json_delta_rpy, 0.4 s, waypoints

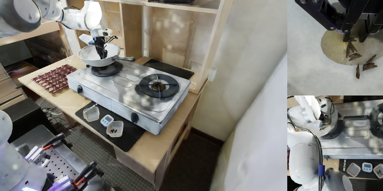R 682 298 156, -2 -1 -100, -28 -96 1, 23. Camera 101 -466 624, 61 44 -65, 58 -81 -1

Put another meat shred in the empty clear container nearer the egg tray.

{"arm": {"position": {"x": 4.0, "y": 2.8, "z": -5.3}, "rotation": {"roll": 0.5, "pitch": -0.5, "yaw": -0.1}}}
